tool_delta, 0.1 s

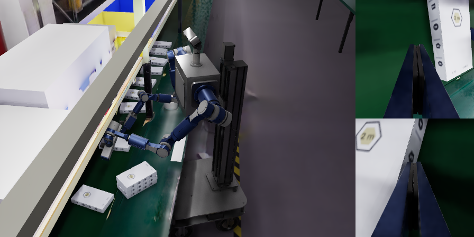R -382 1284 1671, -56 75 -36, -12 35 93, 0. L -396 1220 1445, -16 78 60, 28 -55 79, 0. Base. Camera 1305, 0 56 83, 100 0 0

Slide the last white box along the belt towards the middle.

R498474512511501501500 L500501502500500499500 B500500500
